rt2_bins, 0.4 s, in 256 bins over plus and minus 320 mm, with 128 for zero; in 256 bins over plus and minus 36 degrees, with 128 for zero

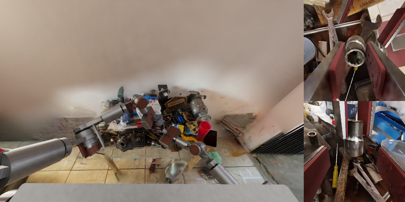R 503 -47 156, 65 67 -37, 76 -62 20, 48. L 525 -15 173, -10 -41 -91, -97 25 0, 20. Base. Camera 61 0 881, 73 1 -68, 1 -100 -1

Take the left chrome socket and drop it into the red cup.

0 133 133 125 128 128 128 115 128 128 128 128 128 128 245 128 128 128
